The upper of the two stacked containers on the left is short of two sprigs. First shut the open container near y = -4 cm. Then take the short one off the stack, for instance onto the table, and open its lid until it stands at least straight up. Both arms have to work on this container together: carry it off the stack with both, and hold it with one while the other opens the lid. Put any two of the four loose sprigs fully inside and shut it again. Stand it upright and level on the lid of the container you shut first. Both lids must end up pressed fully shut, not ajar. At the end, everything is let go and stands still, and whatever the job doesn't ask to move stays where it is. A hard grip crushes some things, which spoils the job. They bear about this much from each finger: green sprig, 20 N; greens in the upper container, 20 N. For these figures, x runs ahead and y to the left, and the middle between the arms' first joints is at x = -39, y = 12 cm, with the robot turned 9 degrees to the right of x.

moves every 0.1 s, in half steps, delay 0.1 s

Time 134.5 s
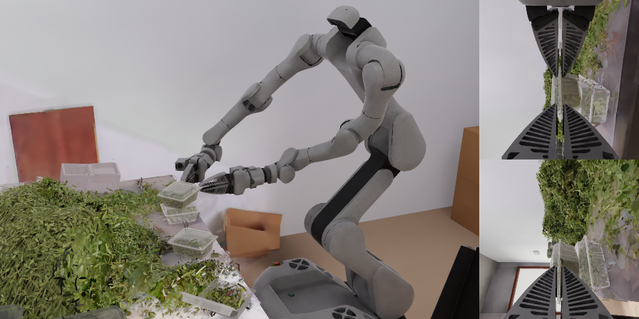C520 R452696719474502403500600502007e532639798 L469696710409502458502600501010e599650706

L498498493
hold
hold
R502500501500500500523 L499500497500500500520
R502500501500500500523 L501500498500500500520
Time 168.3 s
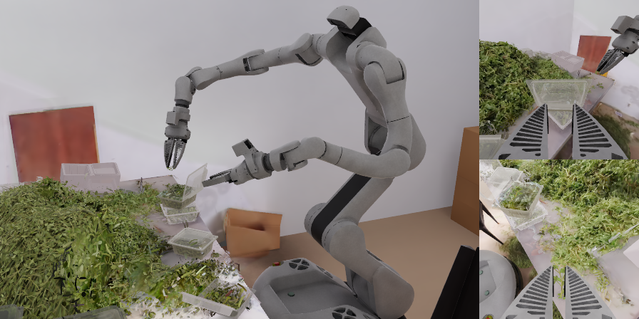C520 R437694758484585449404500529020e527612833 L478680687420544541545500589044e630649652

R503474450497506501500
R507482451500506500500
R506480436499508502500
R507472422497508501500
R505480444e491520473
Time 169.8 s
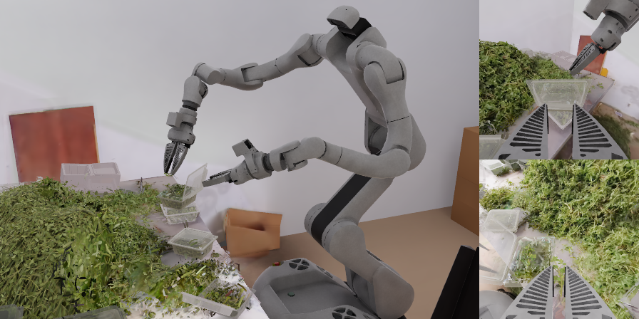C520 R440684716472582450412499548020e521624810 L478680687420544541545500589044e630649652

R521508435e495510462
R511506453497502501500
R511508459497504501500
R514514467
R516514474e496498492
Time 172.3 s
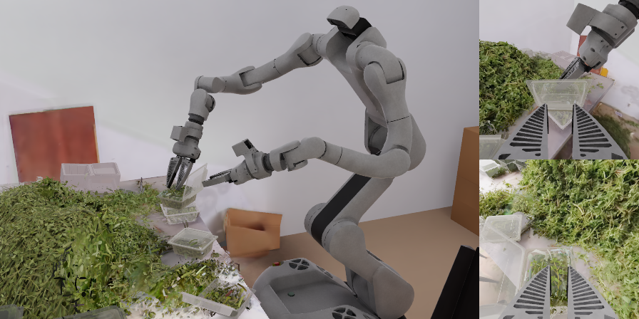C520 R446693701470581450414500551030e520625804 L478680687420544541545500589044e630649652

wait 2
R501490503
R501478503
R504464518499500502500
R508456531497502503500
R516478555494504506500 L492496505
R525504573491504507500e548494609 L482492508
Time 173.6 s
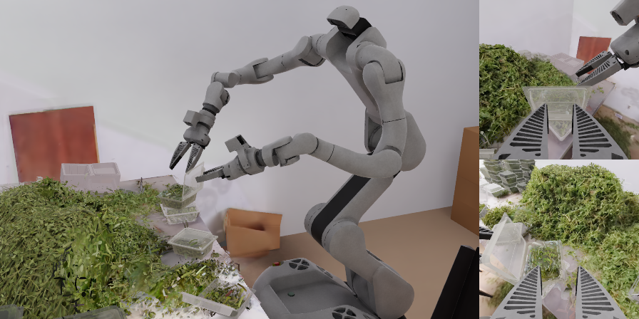C520 R450682719459569441417499556071e535620834 L471677692420543541546500589044e622650652

R540516570478508513533 L440496525
R538524554488506509516 L456496516
R535524551489506507505e559470543 L456506516
R529506549483508513500e560466541 L445520523
R543534541490504503500 L460510515
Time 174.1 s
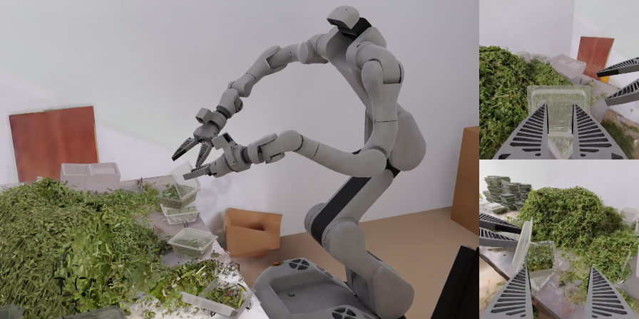C520 R454680731447552433421498562109e550610851 L459678697420544541545499589044e611650654

R533536527499500497500 L466512511
R509508512497500501500 L467526514
R505504508e520514503 L469528514
R504506506e523524500 L476524508
R520530509 L483522506
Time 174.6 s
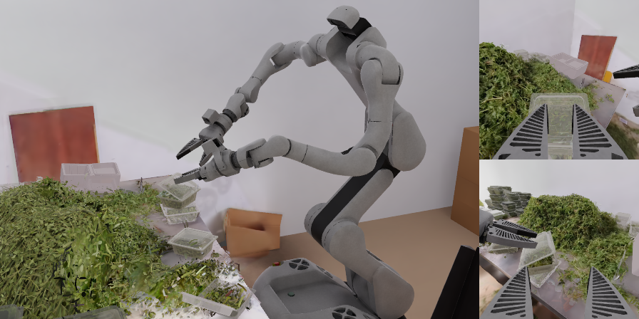C520 R457680735444547432422499563109e557608854 L452684701420544541545499589044e604650656

R513522505 L488520504
R505510504e518524496 L490512503
R503508503e523532496 L493510502
R511518504 L496512501
R501504503 L496514501
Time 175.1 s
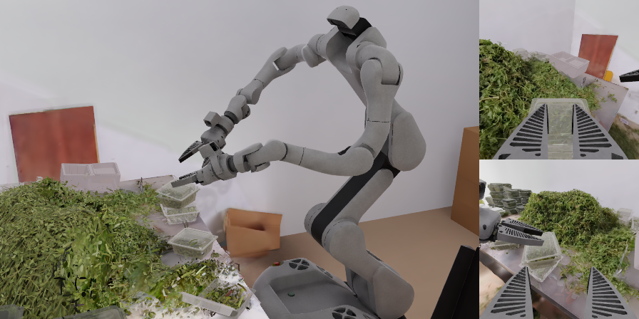C520 R459684736446549432422500562109e561613854 L449687702420543541545499589044e602650657

R497498501 L496514501
R497496501e529542489 L497508501
Re535550487 L497508501
R509514503 L496510501
L498508499
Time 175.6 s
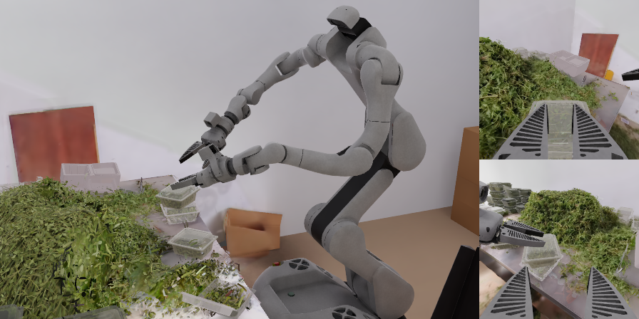C520 R460684736446550432422500562109e564618853 L449689702420543541545500589044e602650658

R495494502 L500508500
R495496502 L500508500
L501506498
L501506498
L501506498
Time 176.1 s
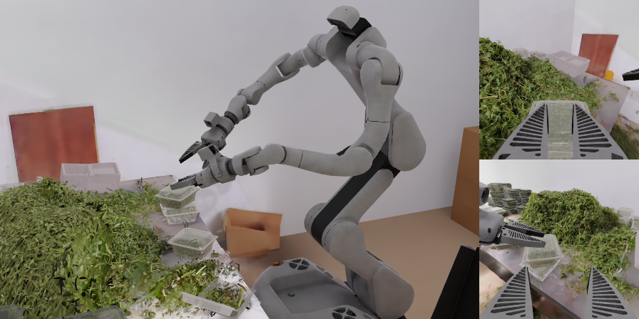C520 R459684736446549432422500563109e565619852 L448689702420543541545500589044e601650658

L503508499
L503508499
L501506498
L508484495
L518462492
L544436478500500500540
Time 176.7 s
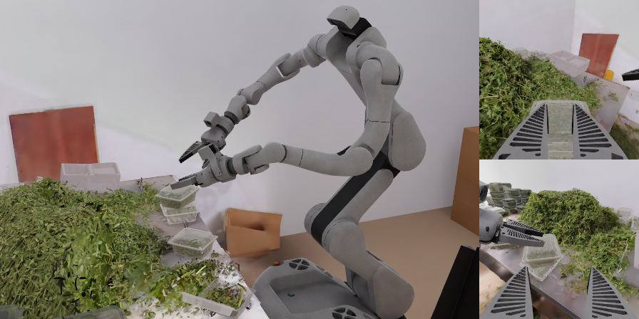C520 R459684736446549432422500563109e565619852 L449688701420544541545500589044e603650657

L567422469500500500540
L567438473500500500540
L556458482500502500529
L532480493500502500518
L513494500500502500506
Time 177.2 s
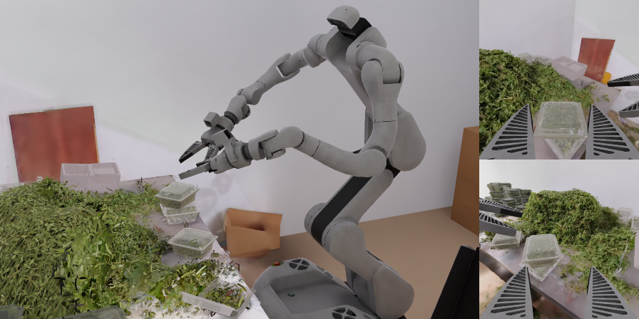C520 R459684736446549432422500563109e565619852 L462673694419544540545501589108e612650653

L504500506
L502498505
L501498504
L501498504
hold
hold
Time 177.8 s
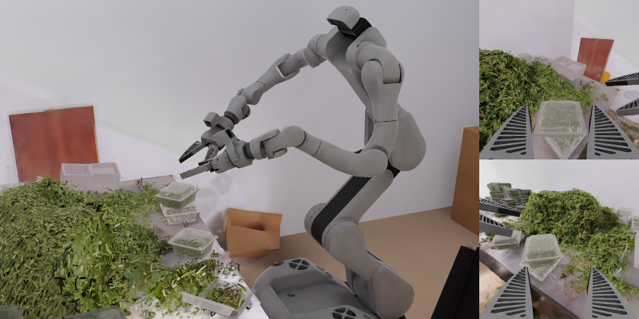C520 R459684736446549432422500563109e565619852 L462673695420544541545500589109e613650653

hold
hold
hold
hold
hold
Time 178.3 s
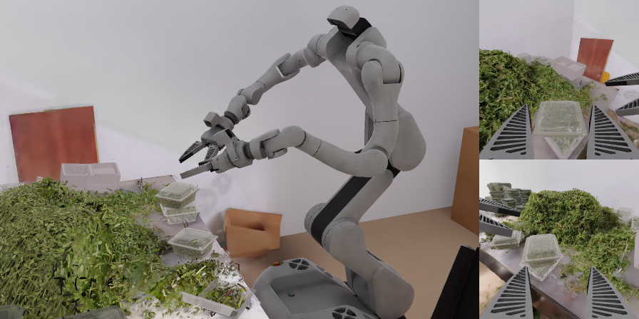C520 R459684736446549432422500563109e565619852 L462673695420544541545500589109e613650653

hold
hold
hold
hold
hold
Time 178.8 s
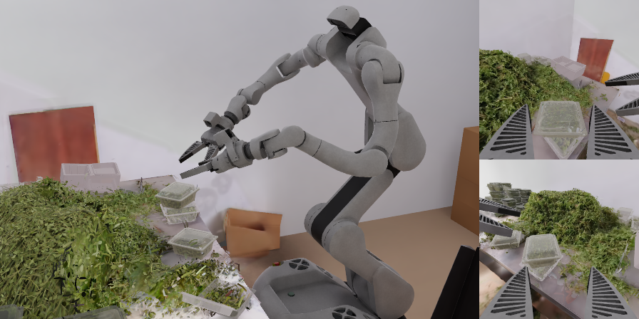C520 R459684736446549432422500563109e565619852 L462673695420544541545500589109e613650653

done
